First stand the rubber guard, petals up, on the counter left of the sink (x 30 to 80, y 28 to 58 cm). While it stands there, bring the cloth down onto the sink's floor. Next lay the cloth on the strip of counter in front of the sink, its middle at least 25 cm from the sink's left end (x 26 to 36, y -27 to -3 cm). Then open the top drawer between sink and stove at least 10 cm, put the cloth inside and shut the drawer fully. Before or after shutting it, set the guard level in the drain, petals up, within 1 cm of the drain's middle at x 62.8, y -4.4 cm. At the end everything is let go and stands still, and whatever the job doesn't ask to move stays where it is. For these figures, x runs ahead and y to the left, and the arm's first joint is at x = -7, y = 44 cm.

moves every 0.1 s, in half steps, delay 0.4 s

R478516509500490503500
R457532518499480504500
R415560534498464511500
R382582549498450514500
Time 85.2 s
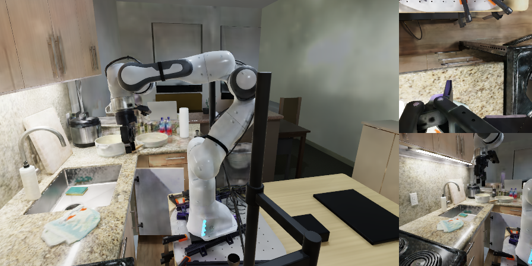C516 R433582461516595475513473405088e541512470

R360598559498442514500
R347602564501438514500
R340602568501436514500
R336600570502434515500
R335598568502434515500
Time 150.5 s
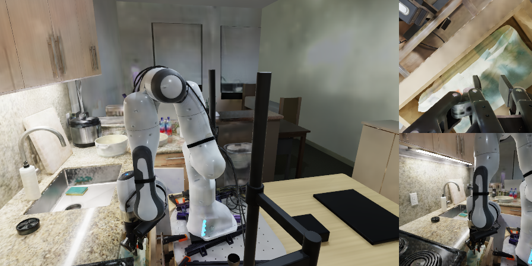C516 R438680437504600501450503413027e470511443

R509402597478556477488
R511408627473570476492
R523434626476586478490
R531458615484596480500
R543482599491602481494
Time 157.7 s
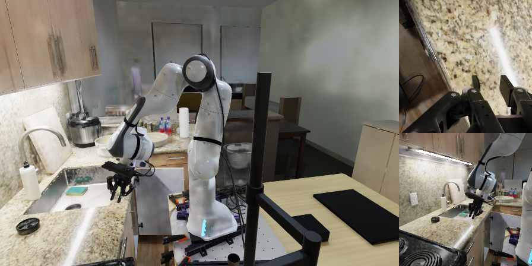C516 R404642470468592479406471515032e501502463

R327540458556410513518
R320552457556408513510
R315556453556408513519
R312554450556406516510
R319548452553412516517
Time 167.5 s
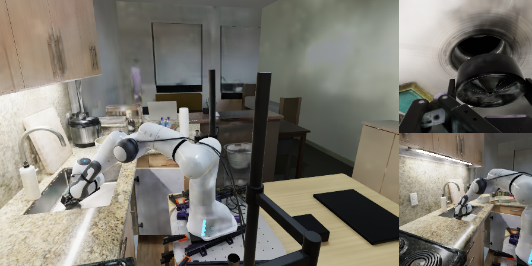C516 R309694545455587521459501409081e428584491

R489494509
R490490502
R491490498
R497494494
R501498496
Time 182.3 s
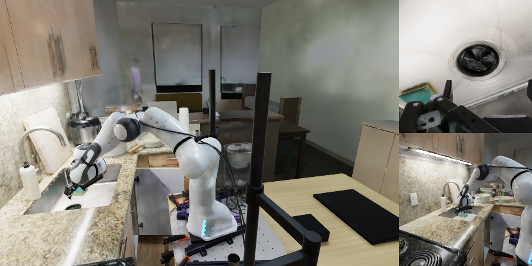C516 R321680540467593516459501409088e432560490

R493502505
R493502505
R495502506
R496502504
R496502504
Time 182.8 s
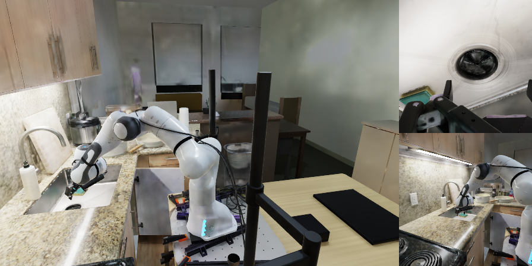C516 R322680539467593515459500409088e432558490

R496504504
R496504504
R494504503
R494504503
R494504503
R496502502
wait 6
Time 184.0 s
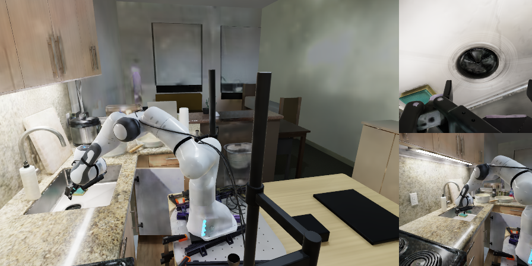C516 R322680540467593516459501409088e432559490

hold
hold
hold
hold
hold
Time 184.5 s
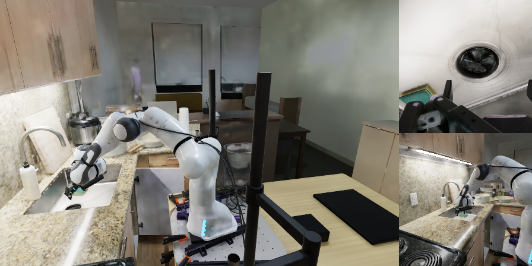C516 R321680540466593516459501409088e432559490

hold
hold
hold
hold
hold
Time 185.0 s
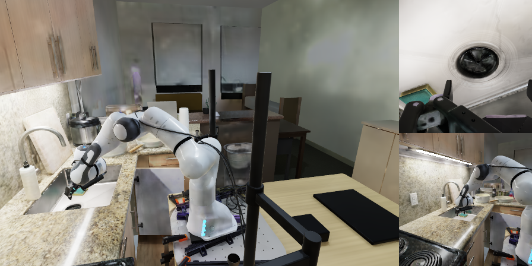C516 R321680540466593516459501409088e432559490

done
